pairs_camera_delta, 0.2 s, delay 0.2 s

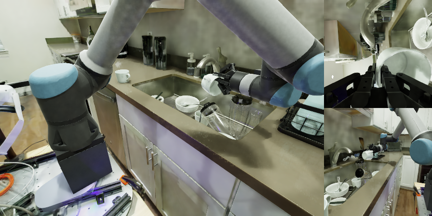R 239 -138 667, -38 -36 85, -1 92 38, 8. Camera 348, -1 -87 -48

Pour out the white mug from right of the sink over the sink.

position x=+3 y=+3 z=-2 rotation rx=+0.1 ry=+0.4 rz=+0.3 grip=-8
